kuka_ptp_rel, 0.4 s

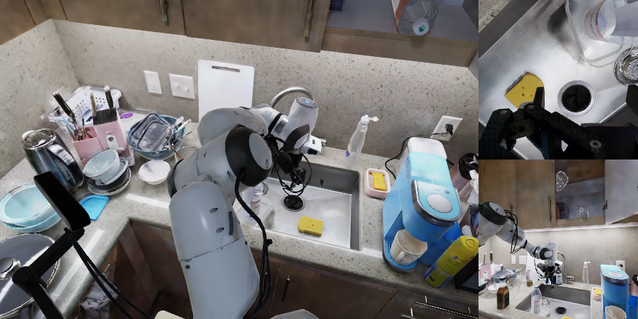R joints 44 55 -49 -91 53 120 15, 676 79 118, -3 8 -100, 59 80 4, 87. Camera -107 -10 977, 67 23 -70, 33 -95 0

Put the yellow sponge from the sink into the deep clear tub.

PTP_REL {A1 -2.88, A2 1.68, A3 -0.84, A4 0.56, A5 3.05, A6 -0.96, A7 10.92}
GRIP(87.4)
